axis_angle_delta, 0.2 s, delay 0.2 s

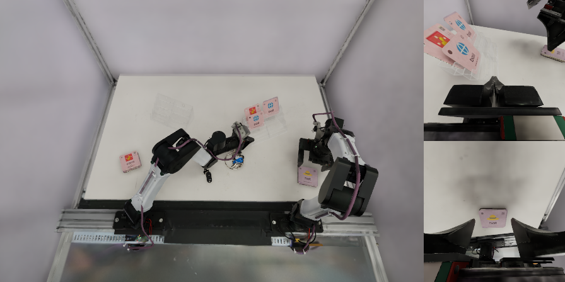R 225 -390 47, 17 -2 -99, -19 -98 -1, 90. L 354 -153 41, 42 -90 -7, -91 -42 -2, 0. Camera -179 11 941, 50 2 -87, 2 -100 -1

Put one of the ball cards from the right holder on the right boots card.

right position: 2.9 3.1 5.6; rotation: 0.09 -0.90 0.43 10.5; gripper: 9.1
left position: -0.3 0.3 -1.7; rotation: 0.69 0.72 0.03 3.5
